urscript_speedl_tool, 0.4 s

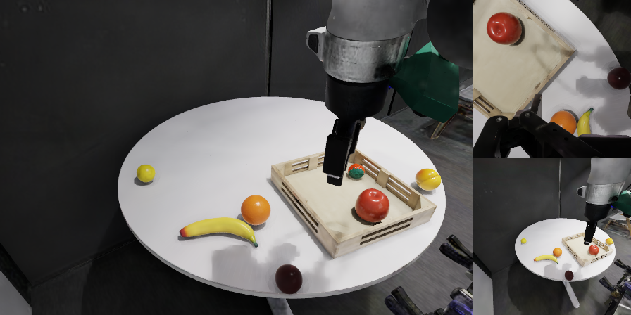R 163 272 373, 10 98 15, -50 18 -85, 88. Camera 531, -2 56 83, 100 3 0

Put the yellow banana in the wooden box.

speedl(in_tool([-0.118, 0.025, 0.078, -0.09, -0.01, -0.24]), a=5)
rq_move(0)
